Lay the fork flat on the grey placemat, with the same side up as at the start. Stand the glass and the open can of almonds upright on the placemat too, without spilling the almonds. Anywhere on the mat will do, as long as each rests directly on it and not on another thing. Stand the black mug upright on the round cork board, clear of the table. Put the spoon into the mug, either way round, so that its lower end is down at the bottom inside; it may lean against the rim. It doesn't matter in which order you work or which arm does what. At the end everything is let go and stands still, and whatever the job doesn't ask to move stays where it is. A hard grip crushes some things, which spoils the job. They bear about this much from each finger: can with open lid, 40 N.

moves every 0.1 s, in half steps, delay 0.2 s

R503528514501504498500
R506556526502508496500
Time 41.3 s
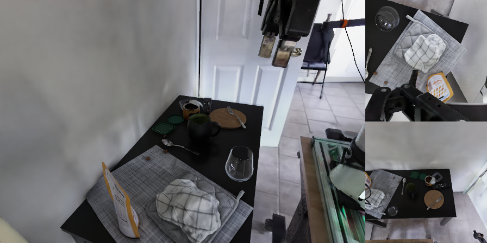C533 R539530331486598490488488401088e669472336

R510598549502516494500
R511630567505522493500
R513648579506526491500
R516656582507528492500
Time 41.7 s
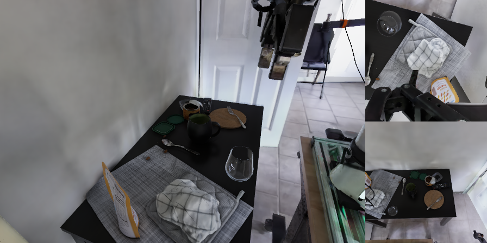C533 R540541335488599491483489402088e668472335

R516656582507528492500
R516656582507528492500
R516656582508526490500
R514656581508526490500
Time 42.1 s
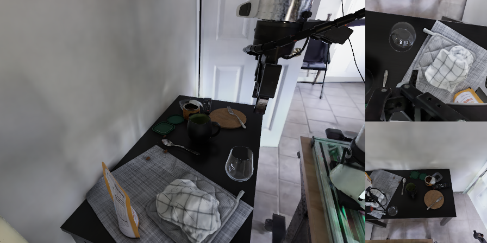C533 R543564347492600494471492405088e663470334

R513654579508526490500
R510654575506528490500
R509634562506524490500
R505616552506520491500
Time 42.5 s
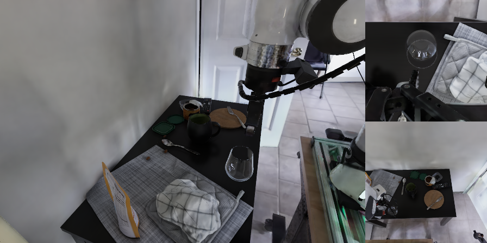C533 R546587358496600497459496409088e651465335

R499584534505512493500
R495560524503508497500
R493534512503506499500
R490516509
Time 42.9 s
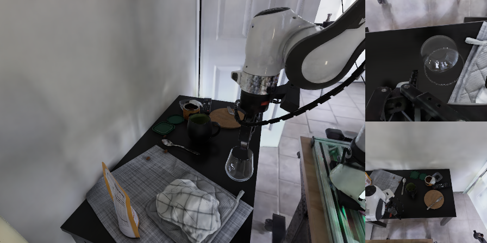C533 R548602365500600499452499412088e637462338

R491504507
R491500507
R491498507
R491498507
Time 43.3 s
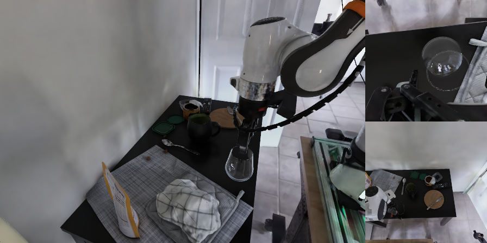C533 R548604365500600498452499413088e632461340

R491498505
R495500502
hold
hold
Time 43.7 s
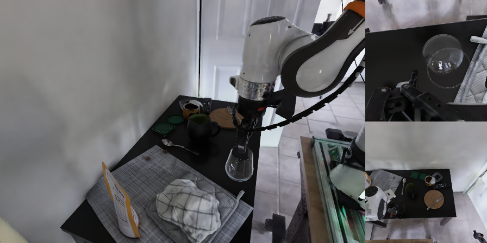C533 R547604365500600500451500413088e632461340

hold
R500518500
R500536500
R500558500
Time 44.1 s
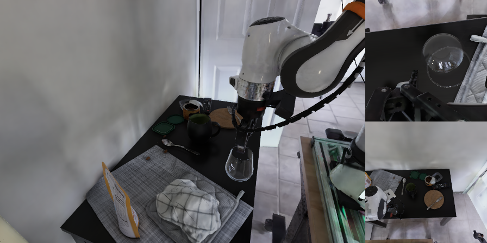C533 R547604366500600500451500413088e630461340

R503578497
R505574498
R508564497
R505546498
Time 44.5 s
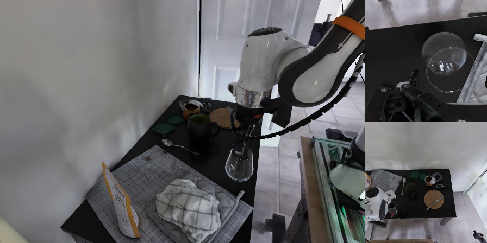C533 R546612366499600501451500413088e623461344

R503530499
R502516501
R500506500
hold
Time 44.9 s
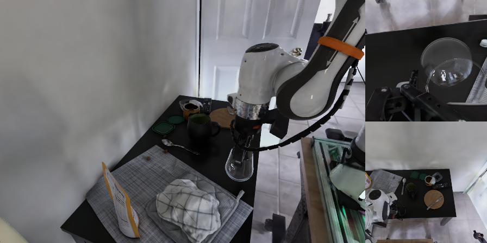C533 R547618365500600500451500413088e615462347

hold
hold
hold
hold
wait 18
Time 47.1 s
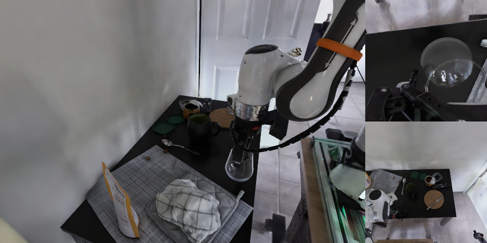C533 R546618365500600500451500413088e614462348

R500500500500498500460
R500500500500498500460
R500500500500500500460
R500500500500500500460
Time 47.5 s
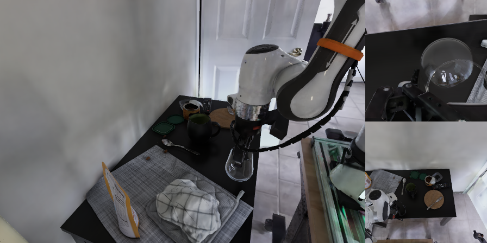C533 R547618365500600500451500413076e615462347

R500500500500500500460
R500500500500500500460
R500494500
R500490500
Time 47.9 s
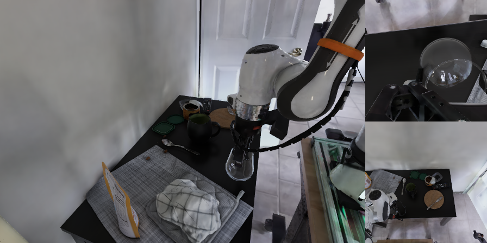C533 R547618365500600500451500413076e616462347

R500470500
R500450500
R501436498
R502428496
R501434492
R500444489
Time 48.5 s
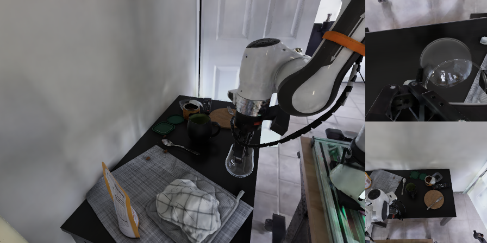C533 R546613367499600502450501413076e621461344

R501462487496496498490
R503478488494496498490
R503488486494496498490
R503494486493496497490
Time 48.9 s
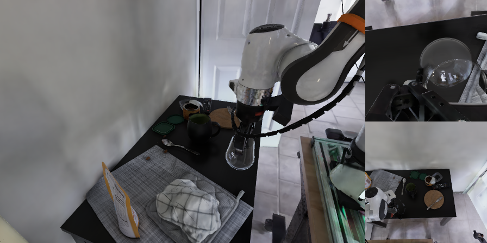C533 R546607367499600503450502414076e628461341

R502494486493496497490
R501494487493496497490
R498492488494498498490
R494492493
